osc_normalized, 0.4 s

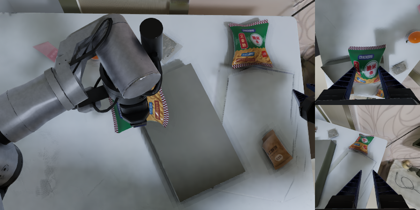R 475 -292 95, 64 30 -71, 41 -91 0, 35. L 423 91 108, -1 3 -100, 97 23 -1, 62. Camera 189 38 913, 28 0 -96, 2 -100 0

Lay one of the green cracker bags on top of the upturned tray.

[0.000, 0.000, 0.000, 0.000, 0.000, 0.000, 0.31, 0.056, -0.297, -0.031, -0.045, -0.009, 0.034, -0.09]
